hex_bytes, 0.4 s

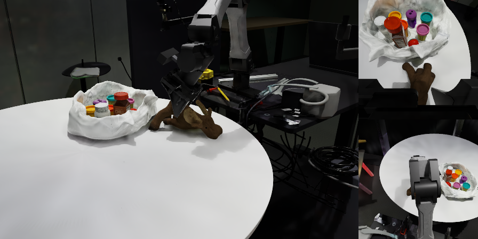R 11 352 957, -51 83 23, 39 -1 92, 73. Camera 414, 0 37 93, 100 0 0

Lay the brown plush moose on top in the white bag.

8008007F78027EE7F7080
